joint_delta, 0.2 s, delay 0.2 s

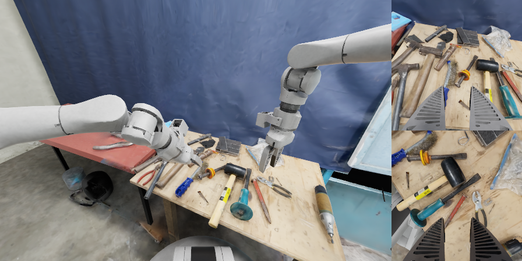R joints 48 -44 -126 -84 110 -77 7, 350 -260 160, -4 6 -100, 53 -85 -7, 59. L joints -9 63 88 -133 -129 28 55, 369 41 160, 50 -32 -80, -37 -92 14, 59. Base. Head 0 30. Camera -122 26 600, 86 0 -50, 0 -100 0

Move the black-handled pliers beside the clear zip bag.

R500500500500500500500501 L500500500500500500500501 B520495511
